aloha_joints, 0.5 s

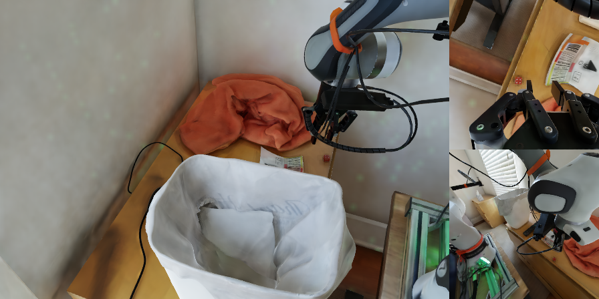R joints -14 7 -28 -142 17 141 6, 340 -285 89, 1 17 -99, 89 45 8, 37. Camera 289 441 744, 29 -64 -71, -91 -41 0
[-0.243, 0.122, -0.491, -2.485, 0.305, 2.467, 0.108, 0.42]

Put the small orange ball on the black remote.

[-0.263, 0.279, -0.487, -2.445, 0.364, 2.540, 0.186, 0.42]
